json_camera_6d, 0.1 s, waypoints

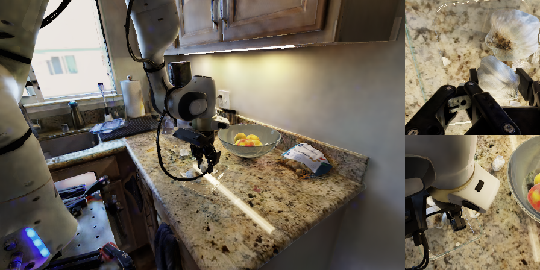R 11 129 779, 3 93 37, -72 -23 65, 49. Camera 464, -5 -93 -37
{"arm": {"position": [0.011, 0.129, 0.779], "rotation": [-0.689, 0.288, -0.665, -0.724, -0.234, 0.649], "gripper": 0.049}}

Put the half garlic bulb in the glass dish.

{"arm": {"position": [0.024, 0.144, 0.795], "rotation": [-0.691, 0.305, -0.655, -0.721, -0.222, 0.657], "gripper": 0.008}}
